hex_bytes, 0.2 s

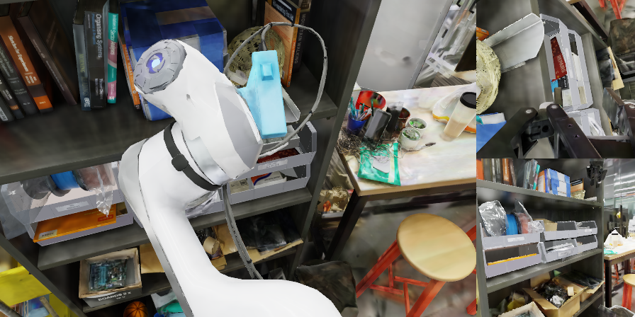R 29 482 495, 36 79 50, 9 51 -86, 46. Camera 1329, 0 75 66, 100 0 0

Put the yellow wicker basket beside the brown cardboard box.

8716518668AD7E26F081E
